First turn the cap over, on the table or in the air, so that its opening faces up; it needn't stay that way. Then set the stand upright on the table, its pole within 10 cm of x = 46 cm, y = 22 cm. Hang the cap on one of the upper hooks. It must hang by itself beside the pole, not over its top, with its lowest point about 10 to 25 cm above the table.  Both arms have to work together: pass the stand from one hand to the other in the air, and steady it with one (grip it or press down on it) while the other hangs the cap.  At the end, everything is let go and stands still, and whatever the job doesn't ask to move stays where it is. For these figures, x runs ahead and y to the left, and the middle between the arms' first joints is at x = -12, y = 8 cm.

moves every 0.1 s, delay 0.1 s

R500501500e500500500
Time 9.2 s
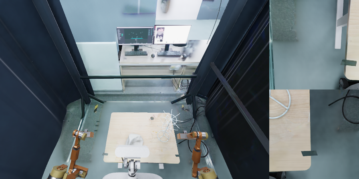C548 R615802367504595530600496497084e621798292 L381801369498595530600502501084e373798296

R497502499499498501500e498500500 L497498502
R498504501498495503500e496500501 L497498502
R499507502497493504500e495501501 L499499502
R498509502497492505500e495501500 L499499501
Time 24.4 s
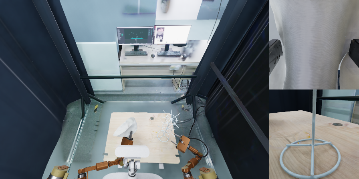C548 R600841382419501558558500581084e602798295 L485789378526457587470582549058e389800290

L500501500480520458490
L500500500480519457490
L500500500480517457490
L500501500479516457490
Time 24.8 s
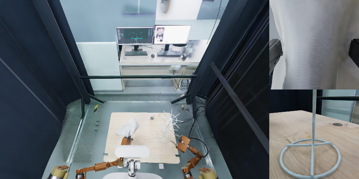C548 R600841382419501558558500581084e602798295 L485789378527468591540589520058e385800289

L500501500479515456490
L499501500479513455490
L499500500479511455490
L500500500479510455490
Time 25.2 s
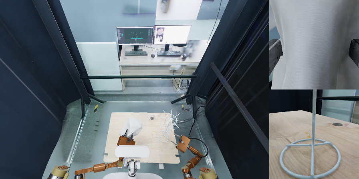C548 R600841382419501558558500581084e602798295 L485790378528480594589543483058e384800288

L500501500483508464490
L500501500487505473490
L500500500493502486490
L500500500498500497490
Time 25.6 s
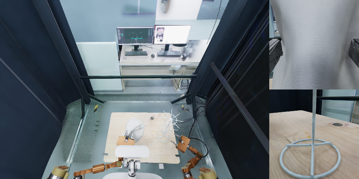C548 R600841382419501558558500581084e602798295 L484790378528487595596501472058e383801286

hold
hold
hold
L501502501e500500502
L504507503497499498490e505499504
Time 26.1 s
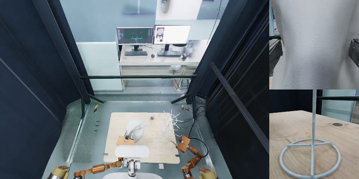C548 R600841382419501558558500581084e602798295 L484790378528487595596501472058e384801286

L507515505493498496490e512499507
L512522506489497495490e519499510
L515528507487495494490e525498513
L518534506485494494490e531496516
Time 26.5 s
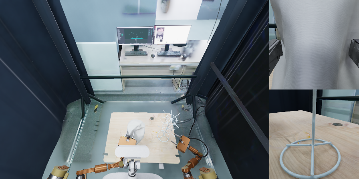C548 R600841382419501558558500581084e602798295 L488800381523500597597490478058e391800289

L520537503483493496490e534494517
L520538500482492497490e537492518
L520539496482491498490e539490518
L518537493483490500490e540488518
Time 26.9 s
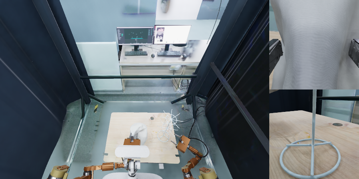C548 R600841382419501558558500581084e602798295 L496818381511526596598482494058e405797296

L515535489483490502490e539486516
L512530486485490503490e538485515
L508525485487489504490e536484514
L505519485488490505490e534484512
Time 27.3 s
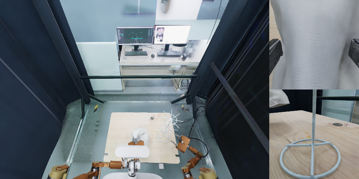C548 R600841382419501558558500581084e602798295 L500832375494547588598487513058e420792302

L503513485490491506490e529485510
L500508486492492506490e526486508
L499504489494493505490e520488506
L499502492496495504490e515491504
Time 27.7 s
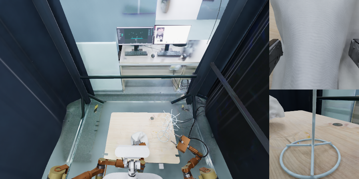C548 R600841382419501558558500581084e602798295 L500837369479557579596499526058e430786306

L500501495498497502490e508495502
Le503498501
hold
hold
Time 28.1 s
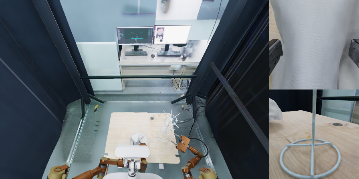C548 R600841382419501558558500581084e601798295 L500837368476558578596501529058e434785306

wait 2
R496499503 L500501500
R492497506500501501500 L500503500
R490496507 L500504500
R489496508499502500500 L500504500
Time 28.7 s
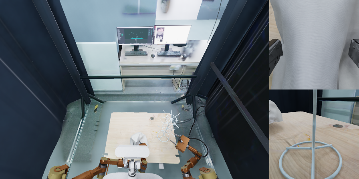C548 R597840384419500558558500581084e599798295 L500838368476558578596501529058e434784307

R489495508e489502493 L500505500
R488495508500502500500e491502492 L500505500e500496507
R492497505 L500503500e500496508
R491497505500501501500 L500503500
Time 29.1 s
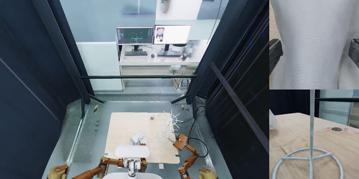C548 R593837387421500561561501579084e594798294 L501840367476558578596501529057e434784307

R490496507500501501500 L500504500
R488496508499502500500 L500505500
R489496508e492501493 L500505500
R489496507500501501500e496502492 L500504500e500497505
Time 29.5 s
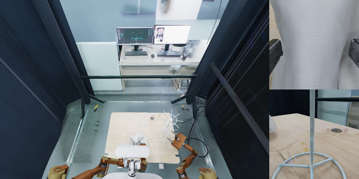C548 R588836391422500563563501578084e591798293 L500841368476558578596500529057e435783308

R492497506 L500504500e500496507
R492497505500502500500 L499504501
R492497505 L500502501
R493498504e498502494 L500503500
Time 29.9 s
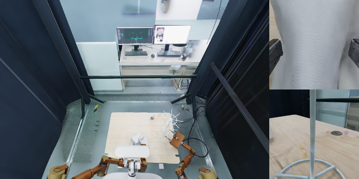C548 R585835392423500564564502577084e588799291 L501843367476558578596501529057e435783309

R494498504499501501500e501502493 L500502500
R495498503 L500502500
R495499503 L500502500
R496498503 L500502500e500497506
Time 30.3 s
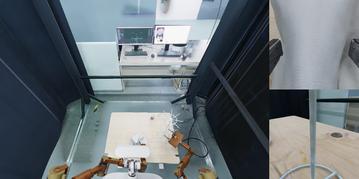C548 R583834394424500565565503576084e587799290 L500843368476558578596501529057e436782309

R496498503 L500502500e500496507
R496499503500501500500e502502492
R497499502e503503491 L500501500
R497500500 L500502500
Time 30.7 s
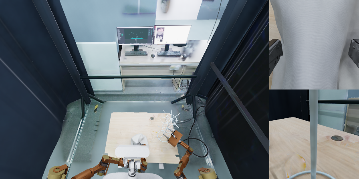C548 R581833396424500566566503576084e587799289 L501844367476558578596500529057e436782310

R498499502
R498499502
hold
R499500501e504503493 L500501500
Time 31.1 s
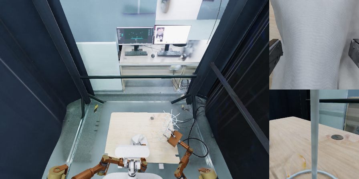C548 R581833396425500566566503575084e587799288 L501844367476558578596500529057e436781310

R498500501e505503491 Le500496506
R499499501 L500501500e500496507
R499500501500501500500 L500500501
R498500501
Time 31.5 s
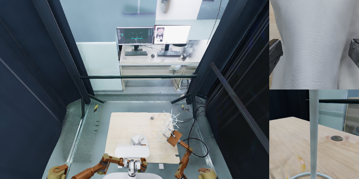C548 R580832397425500566566502575084e588800287 L501844367477558578596500528057e437781311

R498499501 L500502500
R498499501
R498499501e504502494
R498499501e505502493 L500501500
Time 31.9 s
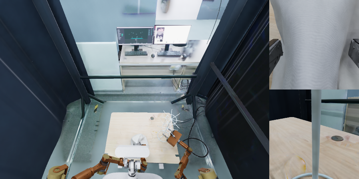C548 R578832398425500566566503575084e588800286 L501845367476558578596500529057e437780311

R499500501
Le501496506
R500500500499501500460 L500501500500500500527e501496506
R500500500499501500460 L500500501500501500527
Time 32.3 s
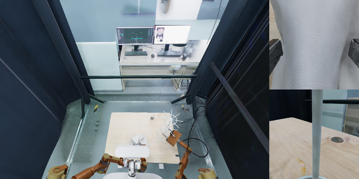C548 R579832398426500567567503574064e588800285 L501845367476558578596500529065e437780312

R500500500500500500460 L500500499500500500518
R500500500500500500460 L499501499
R499500500500500500467 L500501500
R500500500500500500485
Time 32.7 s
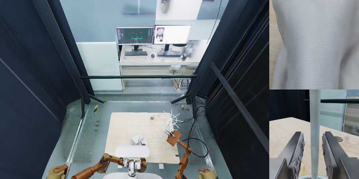C548 R579832398426501567567503574006e588800285 L501845367476558578596500529084e437780312

R500500500500500500495
R500500500500500500495
R500500500500500500495
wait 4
R500496500 L500493500
R500492500 L500486500
R498485501 L502477503500502500500
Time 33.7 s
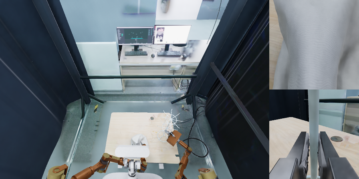C548 R579832397426502567567503574006e587800285 L501843367477558578596500528084e436779314

R496479502 L503471505501504500500
R489475504500498500495 L506468511503509499500
R484474505e497500496 L509469515504512499500
R479475507501497500495e497500497 L512473520504515499500
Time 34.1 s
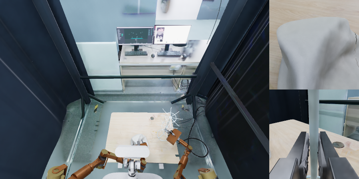C548 R575822399425502566566504575006e584800284 L504830371486555582599499517084e430776322

R476477507501496500495 L515477521505518499500
R474478508500496501495 L514479523506519499500
R473478509500496501495 L514479522505519499500
R473477509500496500495e498499505 L514478523505518499500
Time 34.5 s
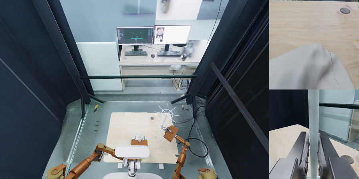C548 R564813403421501561562504579006e582799285 L511821379512550586599496489084e421771333

R473477509500496500495e501499505 L514478523505518498500
R474478509500495500495 L514478522506519498500
R474478509500496501495 L514479522506518499500
R473477509501496500495 L514479522505518499500
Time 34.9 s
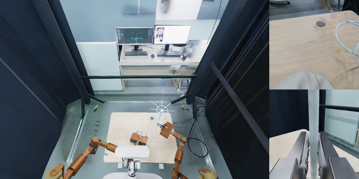C548 R553804407418502557557503582006e580798288 L518812388536542583592496462084e410763343

R473477509500496500495e502498509 L514478522505519499500
R473477509500496501495e505499509 L513478523506518499500
R475478509500496500495 L514478522506518499500
R477480508500496500495 L513481519505516499500
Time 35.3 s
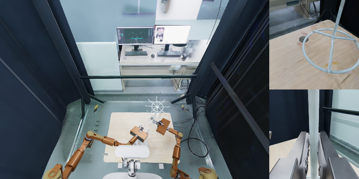C548 R541795410414502551551504586006e579797292 L525803396560535572577498437084e401754351

R480482507500497500495 L510483518504514499500
R486487505500498501495e505499506 L507488512503510499500
R491491503e510502504 L504492508502506500500
R497496502 L502497503501503500500
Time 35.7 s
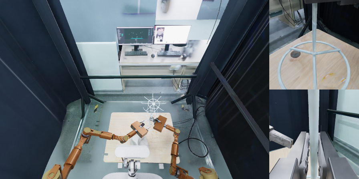C548 R534790412412501548548503588006e579796295 L528798402571532563567500426084e396749354

L501498501
hold
hold
L504502504500500500470
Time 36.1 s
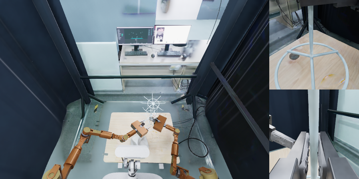C548 R534790412412501548548503588006e580796295 L528798401571531563566500425084e396749354

L508504508500500500470
L508504508500500500489
L508503507
L507504506
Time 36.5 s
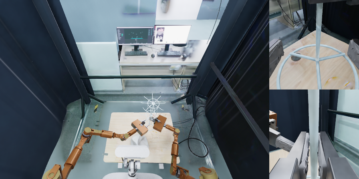C548 R534790412412501548548504588006e580796295 L530799406571531564567500426055e398749354

L507504506
L507503506
L506502505
L505502504
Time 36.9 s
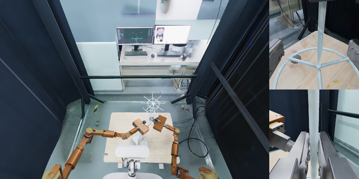C548 R534790412412501548548504588006e580796295 L533800409571531564567500426055e402750353

L505502504
L504502504
L503501503
L503502503
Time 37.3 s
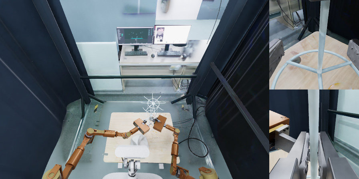C548 R534790412412501548548504588006e580796295 L534801410571531564567500426055e404750353

L503501502
L502501502
L502501502
L503501502
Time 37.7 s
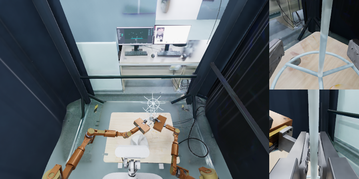C548 R534790412412501548548504588006e580796295 L535802412571531564567501426055e405750353

L503501502
L502501502
L501501501
L502500501
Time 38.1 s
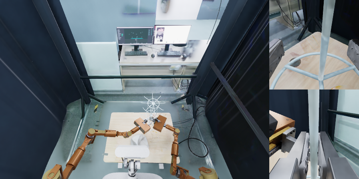C548 R534790412412501548548504588006e580796295 L536802412571531564567501426055e406751352

L502501502
L502501502
L502500501
L502500501
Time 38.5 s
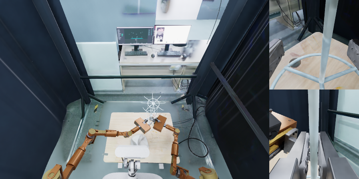C548 R534790412412501548548504588006e580796295 L537802413571531564567501426055e407751352

L501501501
L501501502
L502501502
hold
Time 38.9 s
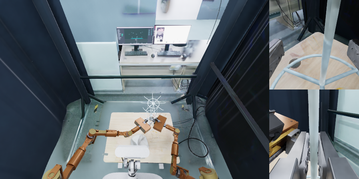C548 R534790412412501548548504588006e580796295 L537803414571531564567501426055e407751352

L501500500500500500460
L500500500500500500460
L500500500500500500465
L500500500500500500480
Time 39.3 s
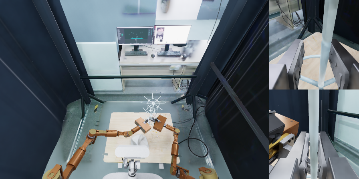C548 R534790412412501548548504588006e580796296 L538803413571531563566500425006e408751352

L500500500500500500495
L500500500500500500495
L500500500500500500495
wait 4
R500500500500499500530
R501500500500499500530
R501501500500500499515
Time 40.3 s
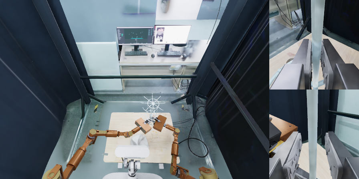C548 R534788413412500548548503588035e580796296 L538804412571532562566500425006e408751351

hold
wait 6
L482511505500498501495e489504500
L436539514500492501494e460515496
L382567518499485501494e427525489
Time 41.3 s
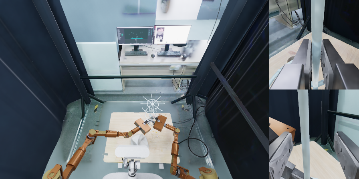C548 R535788413412501548548503588035e580796296 L529808414569531566569501428006e399754350

L345580509499483501494e405527478
L404549498500491501494e441515484
L409541488500492501494e444510480
L395537480501492500494e434508474
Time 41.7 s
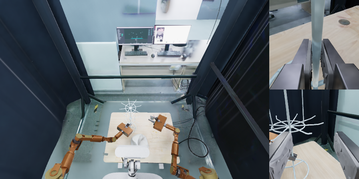C548 R535788413412501548548503588035e580796296 L483830415557530576580501440006e372761344

L410534480499494500494e445504477
L464515489e478501490
L496501497
hold
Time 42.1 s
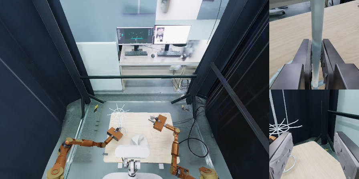C548 R535788413412501548548503588035e580796296 L456842411551533580584501446006e357762338

hold
hold
hold
R500499500500500500540 L500502500
R500500500500500500540 L500504500
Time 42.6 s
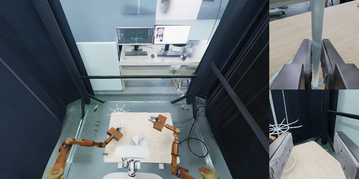C548 R535788413412501548548503588054e580796296 L456842411551533580584501446006e358762338

R500500500500500500530 L500505500
R500500500500500500509 L500505500
Re511503498 L500504500
Re513504497 L500503499
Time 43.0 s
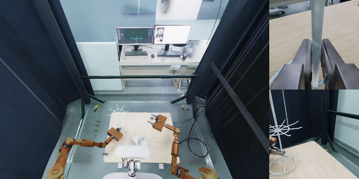C548 R534788413412500548548503588084e581797296 L456844411551533580584501446006e358763338

L500502500
L500503500
L500503500
L500503499
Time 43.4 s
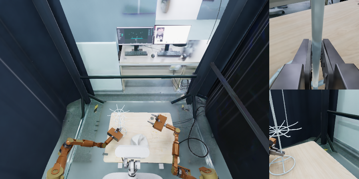C548 R535788413412501548548502588084e583797296 L456845411551533580584501446006e359764337

Re512503498 L500502500
Re513503498 L500502500
L500503500
L500503500
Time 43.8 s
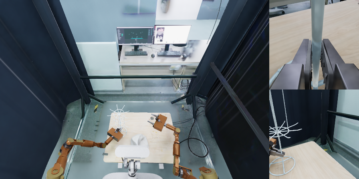C548 R535788413412501548548502588084e586798295 L456845411551532580584501446006e359764337

L500503499
L500503499
Re511502498 L500504499
Re512502498 L500503500
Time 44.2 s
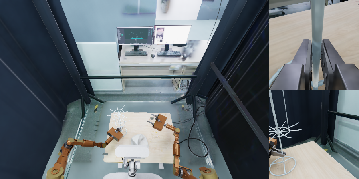C548 R535787413412500548548502588084e586798295 L457845412551532580584501446006e360764337

L500502500
Le500504496
Le499504496
L500502499
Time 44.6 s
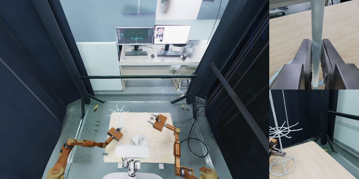C548 R535788413412501548548502588084e588798295 L457845412551531580584501446006e360765337

hold
hold
hold
R497501499e499500500
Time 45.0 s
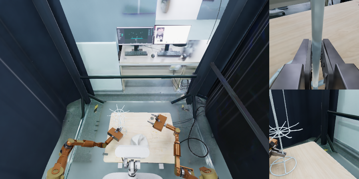C548 R535788413412501548548502588084e588798295 L457845412551531580584501447006e360765337

R490504495498498499500e497500499
R481508489495496497500e495500499
R473513484492494495500e493500499
R467517478490492493500e491499499
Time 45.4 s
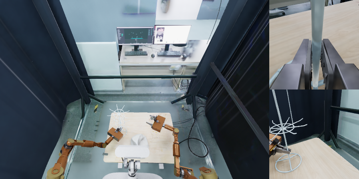C548 R528793409410508543544508590084e587798294 L457845412551531580584501447006e360765336

R463521474488492491500e489499498
R460523470487492489500e487499497
R460526467486492487500e486499496
R462528465485494485500e485499496
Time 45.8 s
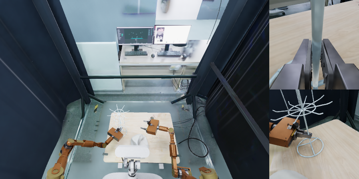C548 R512803396409530528535521591084e582798293 L457845412551531580584501447006e360765336

R465529464485496484500e483498495
R470529463485498482500e483498495
R475528465485500481500e483497495
R481525468486503480500e482497496
